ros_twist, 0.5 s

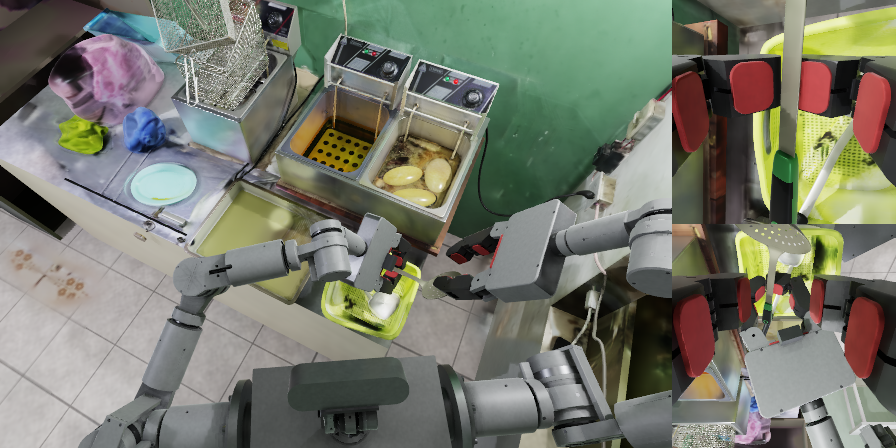R 289 -260 399, 22 36 -91, -85 53 1, 67. L 386 -188 169, 12 -46 -88, -79 49 -36, 1. Camera -14 12 1239, 47 -2 -88, -7 -100 -2

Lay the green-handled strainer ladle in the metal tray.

right_twist: {linear: {x: 0.000, y: 0.000, z: 0.000}, angular: {x: 0.00, y: 0.00, z: 0.00}}
right_gripper: {position: 0.070}
left_twist: {linear: {x: 0.000, y: 0.000, z: 0.000}, angular: {x: 0.00, y: 0.00, z: 0.00}}
left_gripper: {position: 0.000}
